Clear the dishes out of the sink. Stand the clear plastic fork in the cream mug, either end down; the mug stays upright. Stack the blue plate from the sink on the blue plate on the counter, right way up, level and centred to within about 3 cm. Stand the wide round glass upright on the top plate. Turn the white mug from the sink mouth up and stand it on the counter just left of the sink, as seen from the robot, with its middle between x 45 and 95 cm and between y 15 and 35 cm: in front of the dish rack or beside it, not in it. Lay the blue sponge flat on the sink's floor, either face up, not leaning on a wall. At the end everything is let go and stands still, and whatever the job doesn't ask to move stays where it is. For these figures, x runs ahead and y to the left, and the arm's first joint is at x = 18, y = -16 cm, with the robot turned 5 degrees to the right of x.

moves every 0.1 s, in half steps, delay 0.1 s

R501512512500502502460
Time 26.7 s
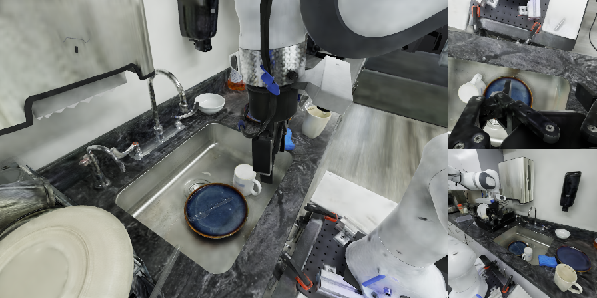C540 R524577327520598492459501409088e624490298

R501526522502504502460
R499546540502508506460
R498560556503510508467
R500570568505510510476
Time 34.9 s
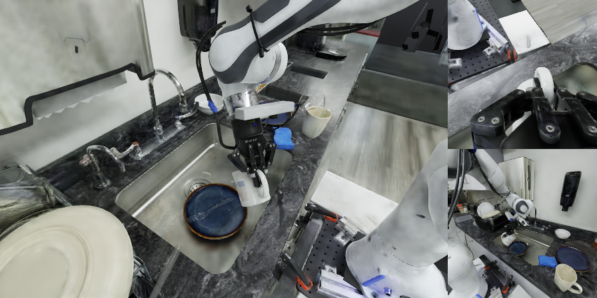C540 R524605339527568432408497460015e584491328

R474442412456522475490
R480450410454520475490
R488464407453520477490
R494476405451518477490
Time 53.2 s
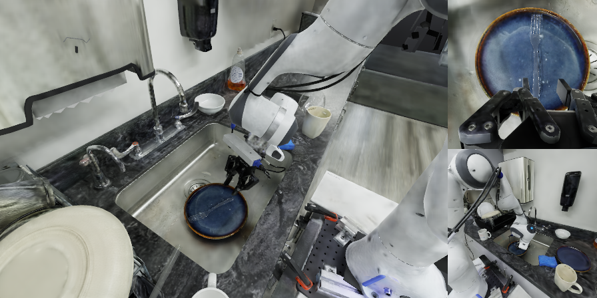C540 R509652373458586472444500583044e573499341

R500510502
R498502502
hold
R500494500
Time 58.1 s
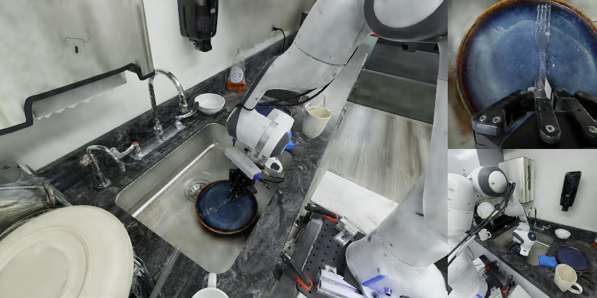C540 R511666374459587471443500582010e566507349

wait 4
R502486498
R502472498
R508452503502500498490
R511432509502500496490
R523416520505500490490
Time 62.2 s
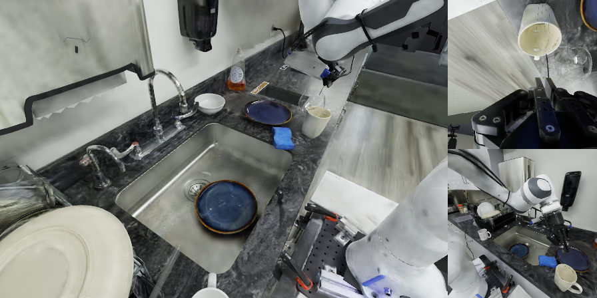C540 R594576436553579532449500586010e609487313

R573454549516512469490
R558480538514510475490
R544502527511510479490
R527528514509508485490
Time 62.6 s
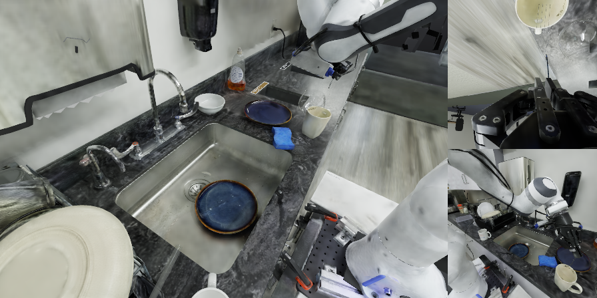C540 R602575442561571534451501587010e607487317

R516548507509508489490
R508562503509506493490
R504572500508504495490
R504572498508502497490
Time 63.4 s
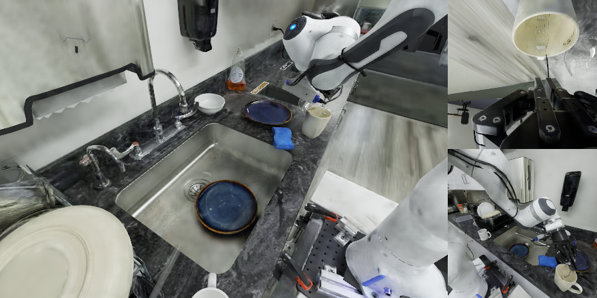C540 R601595442565569533453503588010e601488326

R508522503508502499490
R508518503508502499490
R510508503508502499490
R510504503508502497490
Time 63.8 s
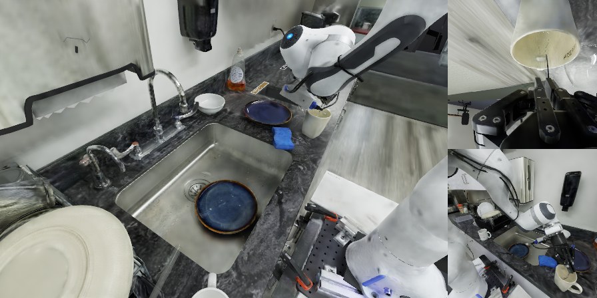C540 R600600442565569532453503588010e599489329

R510504503508502497490
R508506503508502497490
R508508503508502499490
R508506503508500499490
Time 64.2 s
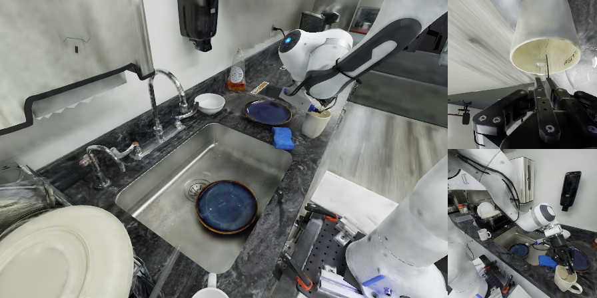C540 R600602442565569532453503588010e598489330

R510500503508500499490
R512494503508500497490
R512490503508502497490
R512488503510502497490
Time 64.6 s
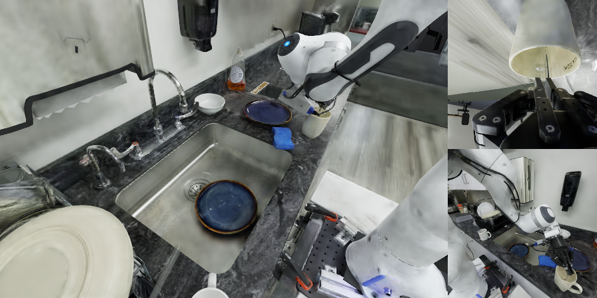C540 R600604442565569532453503588010e598489331

R512488503510502499490
R510488503508502499490
R510490499506500498490
R506490498
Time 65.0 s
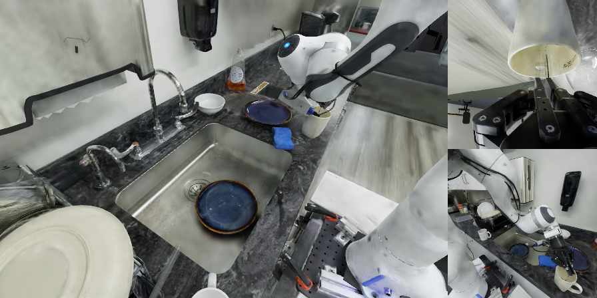C540 R601603442566567534453501588010e598489331

R504492496
R502492496
R502494496
R502494496
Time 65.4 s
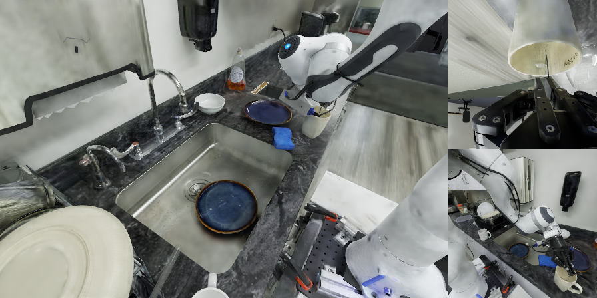C540 R601602442566567535453500588010e598489331

R502498498
hold
hold
hold
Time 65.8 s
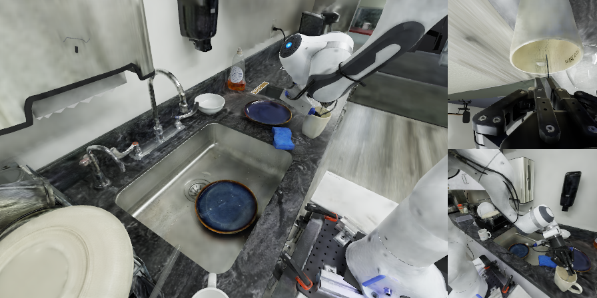C540 R601602442566567535453500588010e599489330

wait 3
R498502502500500500535
R498500502500500500535
R488490495500500500535
R479480491500500500526
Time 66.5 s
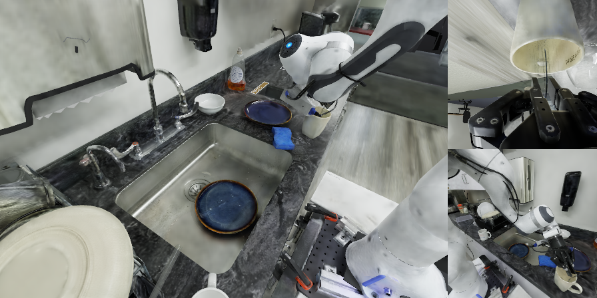C540 R601602442566567535453500588027e599489330

R465470484498500500518
R455458477498498502509
R460470475494494506500
R468486476489490511500
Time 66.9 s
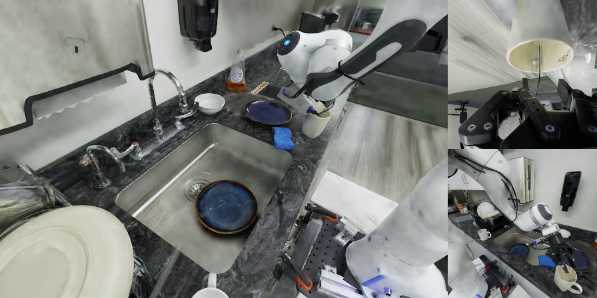C540 R596599441564567538451498587045e599488328

R478510476483480519500
R477530480478472527500
R465524478474466530500
R454512475472464532500
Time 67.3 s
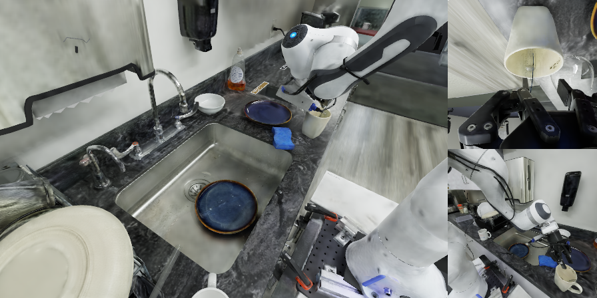C540 R592601440552576539440500580045e602488324

R434490472470462532540
R420476469470460532540
R414478466468460532540
R412484462468460530532
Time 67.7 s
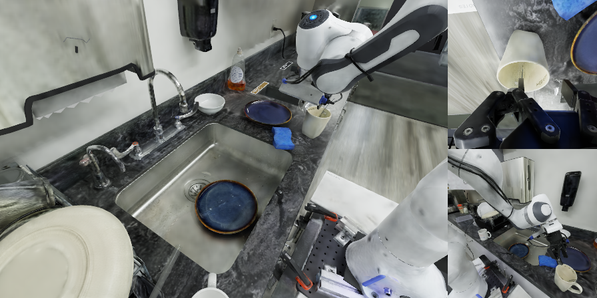C540 R583600438533588535426501567064e606487320

R420508463466458528524
R426526465464458526515
R436552468464458524506
R446564470465462520500
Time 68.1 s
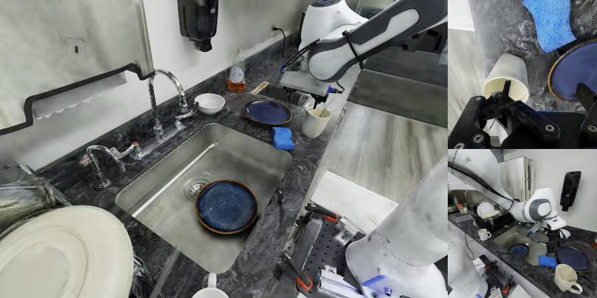C540 R572601432515596524413501549088e607487319

R459558481473472514500
R463556488477476511500
R464550492479478509500
R464544494479480509500
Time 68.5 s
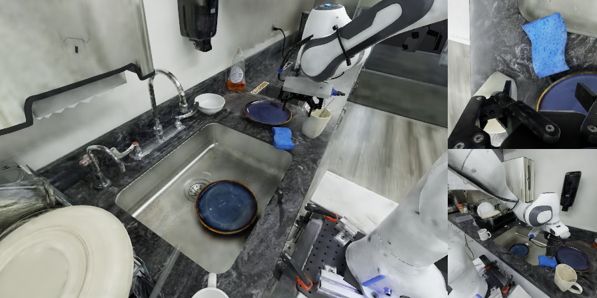C540 R568609428506599514407501536088e605488323

R468536498481484509500
R474526504486488505500
R476522504488490505500
R478520503488492503500
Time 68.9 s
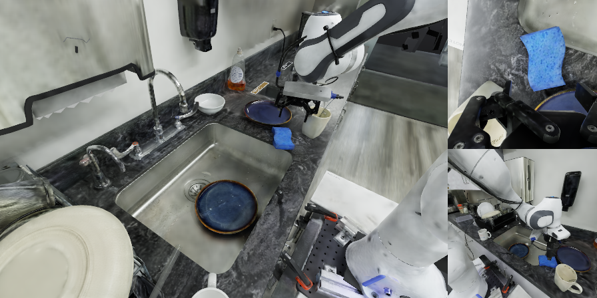C540 R566613427502600508404500529088e602488327

R476520500488492503500
R478520499488492503500
R476520498486492503500
R480516499488494503500
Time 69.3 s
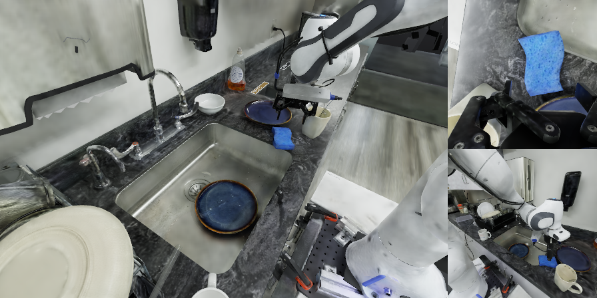C540 R564616427501600505403500525088e601489329

R482512501488498501500
R486506499490500501500
R486504499492500501500
R486502497492500501500
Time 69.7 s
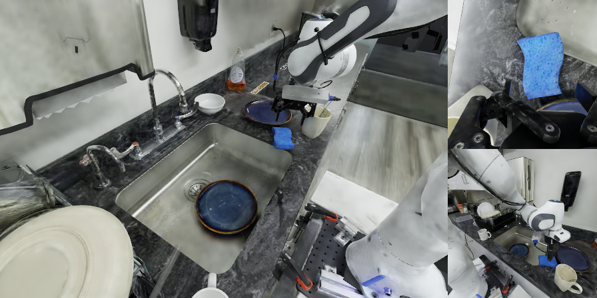C540 R564617427500600504403500523088e599489330

R486500497492500501500
R488500499492500499500
R492502501
R498502502
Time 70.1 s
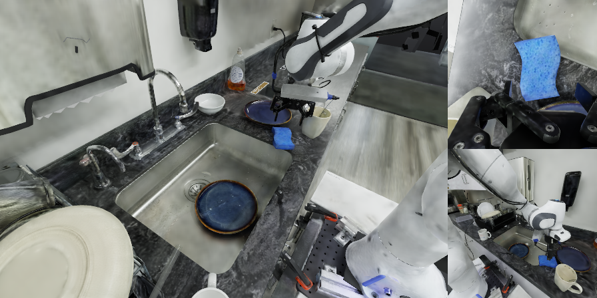C540 R562617426500600500403500523088e598489331

hold
hold
hold
hold
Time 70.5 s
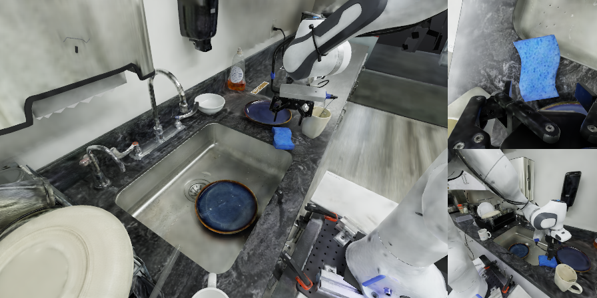C540 R562617427501600499403501523088e597490332

hold
R500512498
R498528498
R498552498502502502500
R498572498
R498584500
R498588502
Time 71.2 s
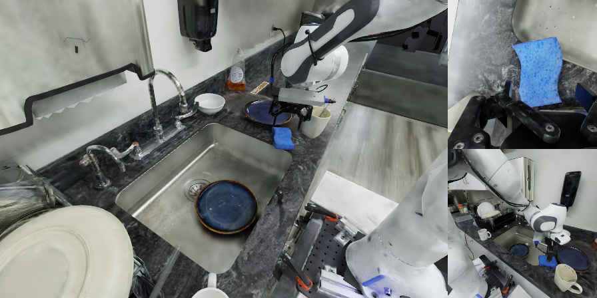C540 R562624426500600498403500524088e594491335

R498576502
R496564502506502500500
R496544502
R496528502
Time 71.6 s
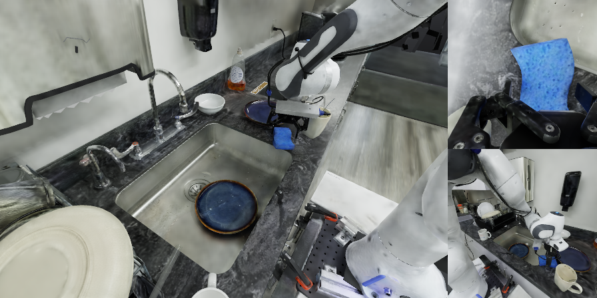C540 R563634426501600498403501525088e589493340

R496516502506500502500
R496510502506500502500
R496506502506500502460
R496506502506500502460
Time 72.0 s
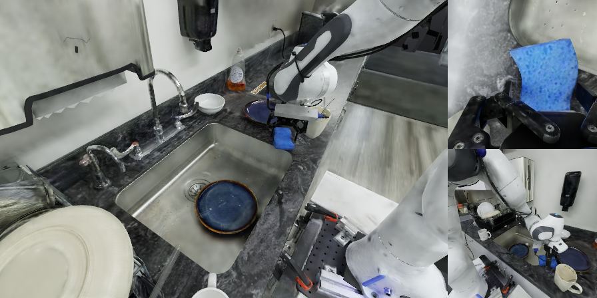C540 R563635426501600497403502525086e588494341

R496506502506500502460
R496506502506500502460
R496492500504500502460
R498476498504500500460
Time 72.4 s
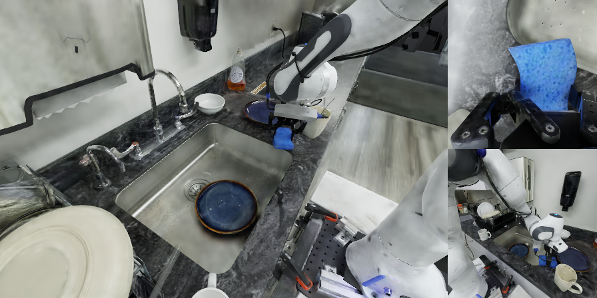C540 R562635427500600499403501525064e588494341

R489460491502506500460
R481444485502514500460
R464442468502526500490
R451446451500538498490
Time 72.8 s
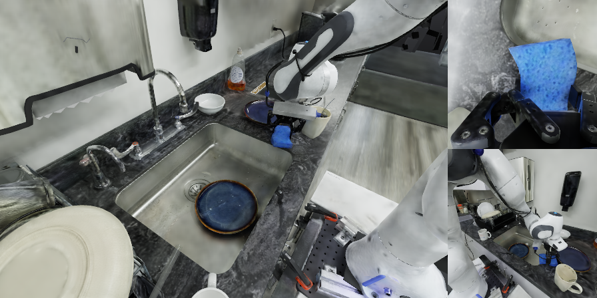C540 R559631427499600501404499529064e589493339

R440460438498546498490
R434470432496552496490
R430480435496556496490
R430486441496558496490
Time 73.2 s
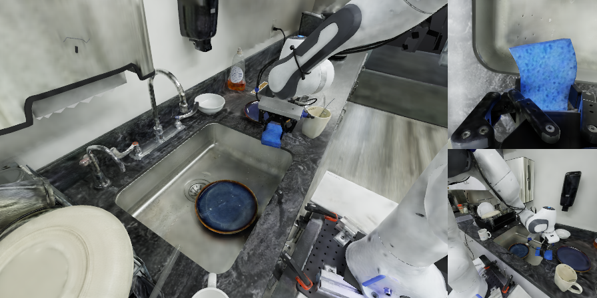C540 R547628420498600501414497551064e590491335

R427492451496560496490
R425496459496560494490
R424502471496560494490
R421510483496560494490
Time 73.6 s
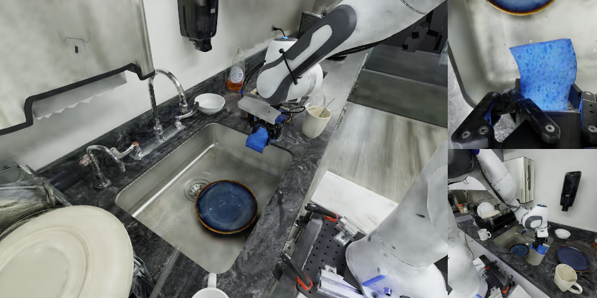C540 R534628412497600501432497573064e587492334

R426528495496562494490
R429542505496562494490
R435560516496562496490
R438574524498562496490
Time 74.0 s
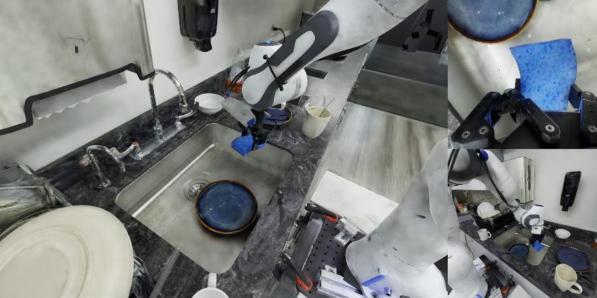C540 R524633410499600500455499589064e580495336

R440582530500562496490
R440588534500562496490
R438588534500562496490
R436588534500562498490
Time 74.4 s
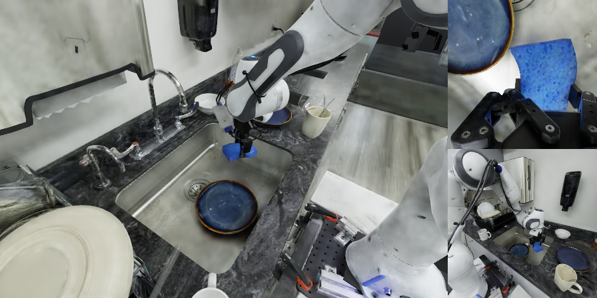C540 R517645413499600499483501599064e569501342

R436586534502560498490
R438584534502556498490
R452560529502542498490
R460554525502534498490
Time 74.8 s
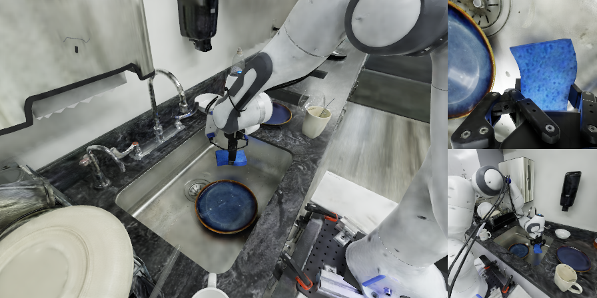C540 R510657415500600499509501600063e559510346

R466548522502528500490
R471540520500522500490
R477538517500516500490
R481534513502512500490
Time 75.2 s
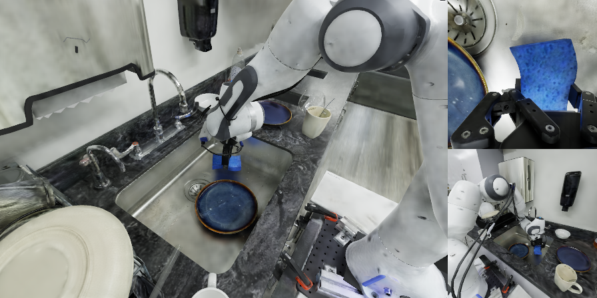C540 R507664417500600499519501598063e554516348

R483530511502510500490
R485524509502508500490
R485518509500506500490
R485514511500506500490
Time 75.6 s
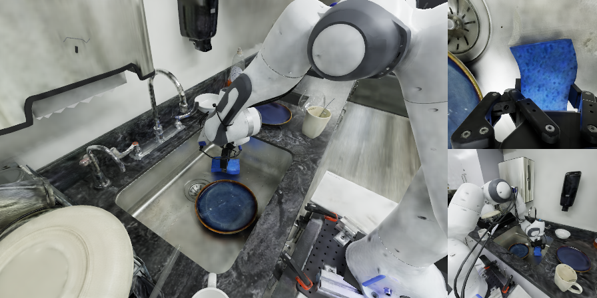C540 R507668417501600500520500598063e551519350

R485514511500506502490
R487516509500506502490
R487514509
R489510509
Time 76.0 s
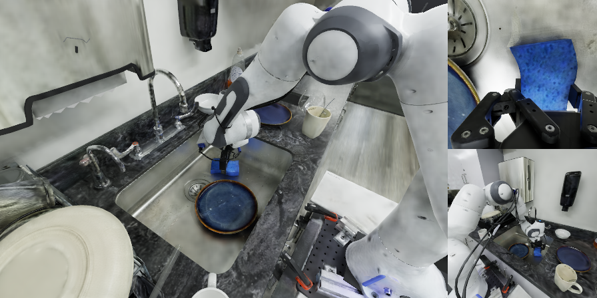C540 R506671417501600500521500598063e550521350

R489504509
R489502509
R489500509
R489500509
R489500507
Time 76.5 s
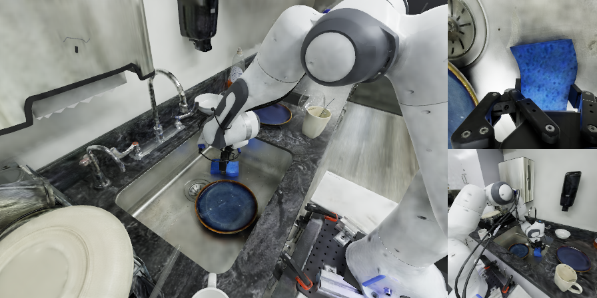C540 R506671417500600500522500598063e550521351

R494502506
R496502502
hold
hold
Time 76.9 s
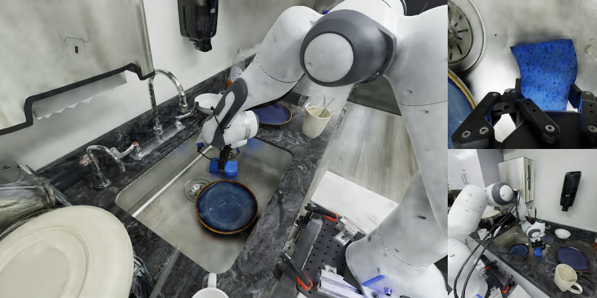C540 R505671418500600500523500597063e550522351

hold
hold
R502500498500500498521
R502500498500500498521
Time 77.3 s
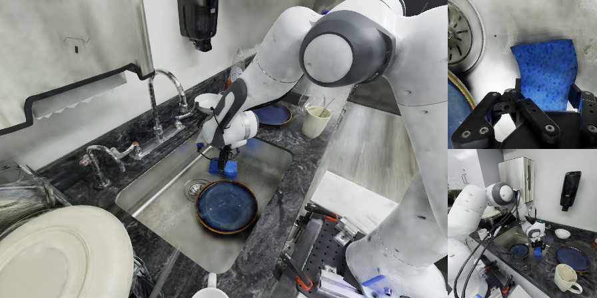C540 R505671418500600500523500597063e550522351

R502484498500500498521
R502468498500498498515
R502444498500498500507
R506424494
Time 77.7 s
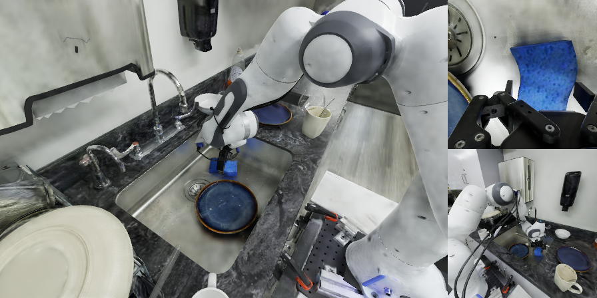C540 R504670419499600500524500597084e550521351

R517412479492504499500
R527408462486508499500
R544422439476514502460
R559434420470520506460
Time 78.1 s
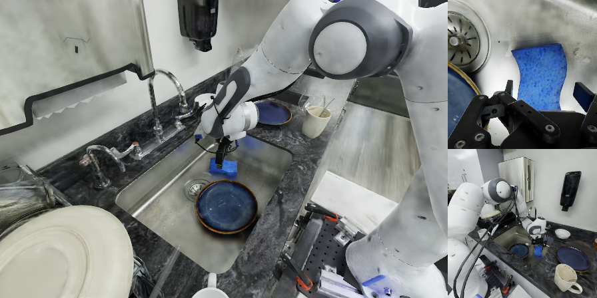C540 R503661418498600496527504596082e554517349

R570452406463526510460
R575462401461526513461
R557468420469518512471
R553472427473514514480
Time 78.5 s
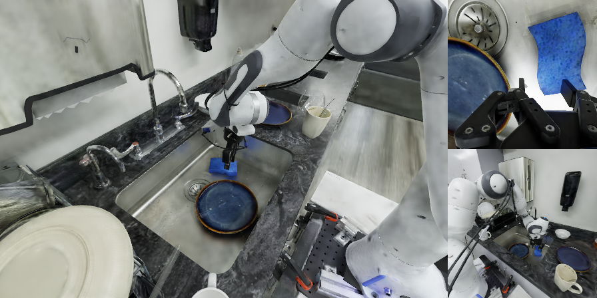C540 R512658408493598481540520589045e560511349

R545476431475514514489
R543478431477512515500
R538478440481508513500
R533478448483506513500
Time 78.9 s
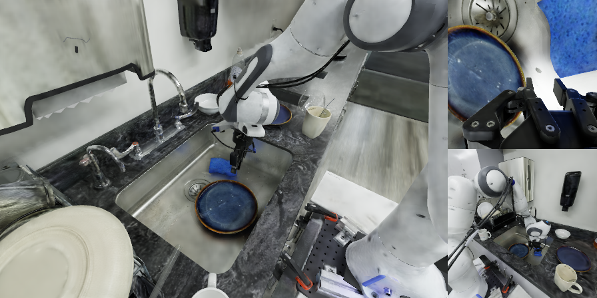C540 R517659402487595472546531583034e564509350

R529478454485506513500
R525478458487504511500
R525478460489504511500
R523478461489502509500
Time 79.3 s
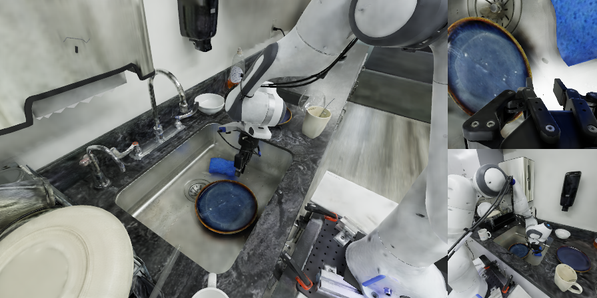C540 R520659398482593467549537579034e566508351

R521478461489502511500
R520478463489502511500
R518478467493502510500
R516476473495500508500
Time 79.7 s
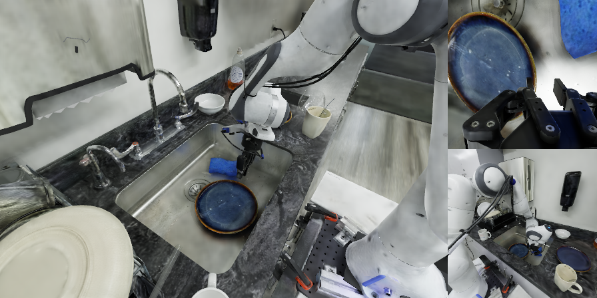C540 R522659396479591464550541576034e567507352

R512476477497498508500
R507476478498496506500
R507476478498496506500
R507478478498496506500
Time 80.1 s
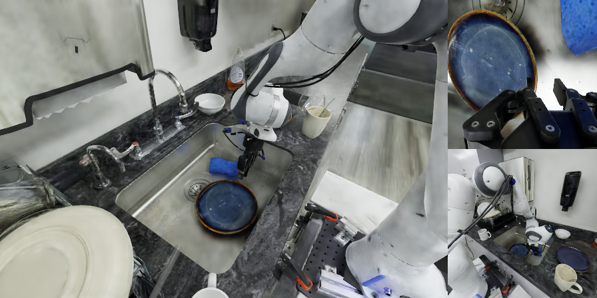C540 R522659395479591464550542576034e568507351

R509480483498498506500
R507484488
R504490494
R502496498
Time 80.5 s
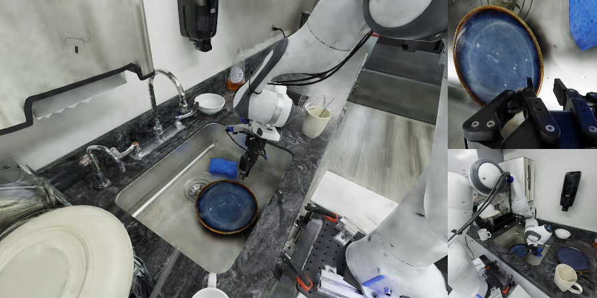C540 R523656393477590463548544576034e570505350

hold
R498506502
R498506502
R498506502
R498506502
R498506502
R498506502
R498506502
R498506504
R498506504
R498504504
